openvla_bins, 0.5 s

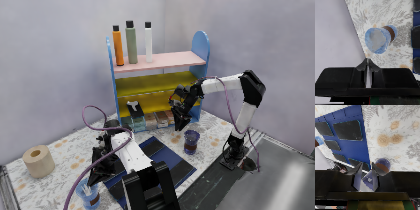R 108 124 998, -49 80 35, 73 16 66, 24. L -235 270 661, -67 64 38, 71 40 58, 2. Camera 750, 0 -84 -54

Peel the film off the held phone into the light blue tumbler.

128 128 128 128 128 128 70 131 131 130 132 127 131 76
